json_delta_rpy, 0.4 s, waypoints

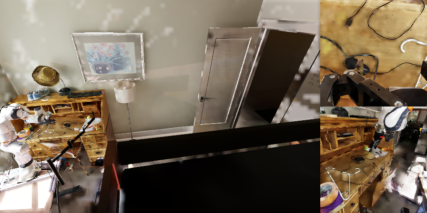R 555 -137 192, 32 -6 -95, 15 99 -1, 84. Camera -1436 -919 1466, 79 -31 -53, -37 -93 0

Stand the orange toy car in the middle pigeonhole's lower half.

{"arm": {"position": {"x": -12.5, "y": -171.1, "z": -18.8}, "rotation": {"roll": -1.1, "pitch": 0.4, "yaw": 7.1}}}
